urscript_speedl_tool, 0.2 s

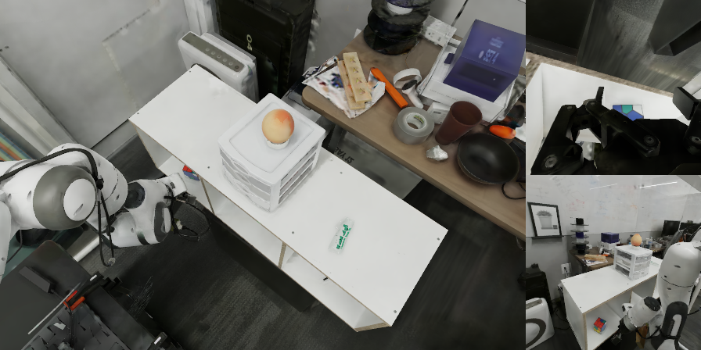R -295 1104 486, 11 91 41, -96 -1 30, 88. Camera 1142, 0 89 45, 100 0 0

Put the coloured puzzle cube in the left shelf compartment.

speedl(in_tool([-0.004, -0.004, -0.001, -0.02, 0.01, 0.00]), a=5)
rq_move(0)
